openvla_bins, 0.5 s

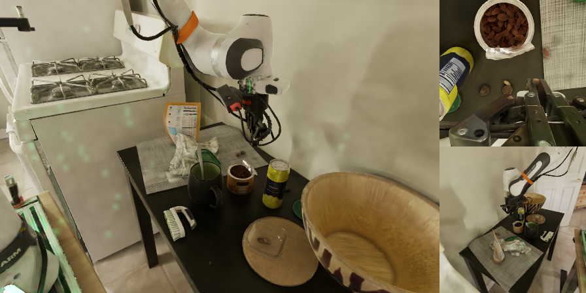R 110 -16 726, 7 84 54, -21 -52 83, 10. Camera 512, 4 -85 -53

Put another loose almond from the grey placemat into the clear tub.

128 138 83 125 154 145 0
